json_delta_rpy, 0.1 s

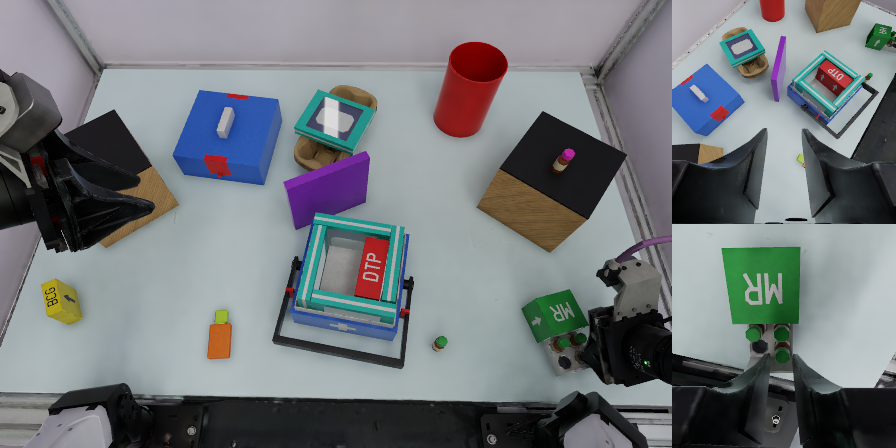R 120 -371 67, 46 13 -88, 26 -97 -1, 24. L 225 221 334, 54 -75 -38, -81 -59 0, 36. Camera 0 -2 707, 45 2 -89, 2 -100 -1

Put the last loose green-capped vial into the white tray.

{"right": {"position": {"x": -0.5, "y": 0.6, "z": 7.8}, "rotation": {"roll": 0.5, "pitch": 0.5, "yaw": 0.0}, "grip": 0.26}, "left": {"grip": 0.41}}
